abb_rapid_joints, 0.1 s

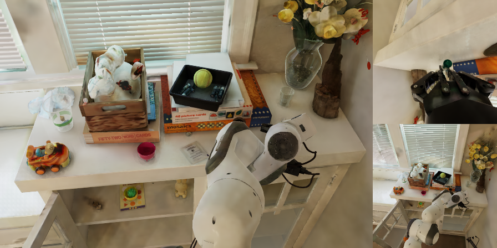R joints -15 32 -27 -91 45 172 -31, 660 -552 421, 60 -51 -61, 65 76 1, 17. Camera 84 -11 1170, 67 -23 -71, -33 -94 0
MoveAbsJ [-14.7,32.1,-26.7,-90.9,45.0,172.0,-30.7], vmax, fine, tool0;
g_MoveTo 16.9;

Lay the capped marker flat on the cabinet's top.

MoveAbsJ [-16.5,32.6,-24.3,-90.4,46.3,174.1,-33.2], vmax, fine, tool0;
g_MoveTo 0.4;
